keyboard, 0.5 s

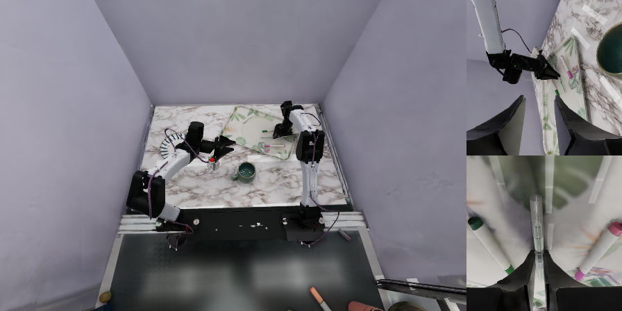R 267 941 663, -1 100 6, 5 6 -100, 9. L -1 733 458, 98 18 -10, -20 91 -37, 37. Camera 959, 0 87 49, 100 0 0

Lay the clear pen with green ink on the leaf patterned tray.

R> d1 w1 x9
